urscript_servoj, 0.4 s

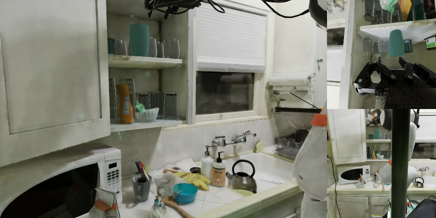R joints -27 -16 6 -88 -29 130 33, 547 -270 827, 62 -65 -43, 72 69 0, 68. Camera 167 555 523, 39 -91 -10, -92 -40 -1
servoj([-0.4675, -0.2740, 0.1060, -1.5347, -0.5096, 2.2707, 0.5778])
rq_move(57)

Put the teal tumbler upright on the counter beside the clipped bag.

servoj([-0.4515, -0.1219, 0.0768, -1.2911, -0.4036, 2.2051, 0.4326])
rq_move(59)
